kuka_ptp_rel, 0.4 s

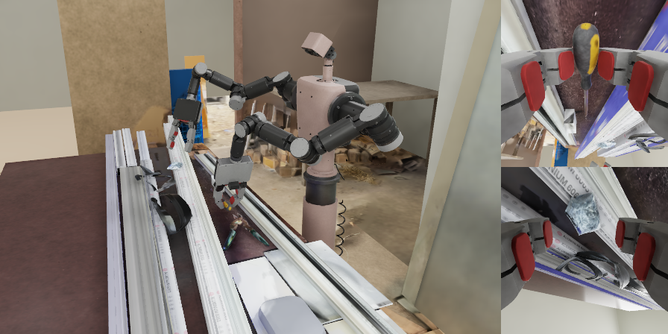R joints -31 52 -101 59 55 -98 -48, 531 -567 144, 35 31 -88, -66 75 0, 94. L joints -142 -115 145 -53 -41 79 -151, 437 -32 43, 2 -42 -91, 100 0 2, 27. Camera 946 1678 866, -32 -88 -34, -94 34 0

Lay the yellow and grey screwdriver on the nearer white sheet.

R: GRIP(94.3)
L: PTP_REL {A1 -1.86, A2 -0.08, A3 -0.69, A4 -1.16, A5 -0.95, A6 2.17, A7 -1.03}
